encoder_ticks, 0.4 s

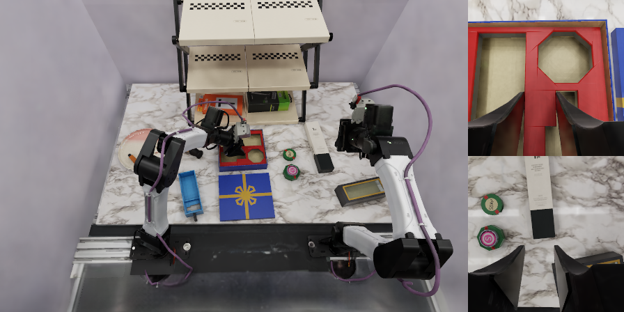R joints -3 62 63 -46 -2 -3, 289 -314 214, 71 1 -71, 2 -100 0, 32. L joints -25 116 72 -5 49 43, 376 12 42, 6 -85 -52, -100 -6 -2, 35. Camera -179 54 929, 51 -1 -86, -1 -100 0
2016,2755,2770,1524,2023,2014,32,1767,3373,2865,1986,2606,2542,35

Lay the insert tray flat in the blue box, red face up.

2016,2755,2770,1524,2023,2014,32,1775,3417,2866,2033,2632,2535,20
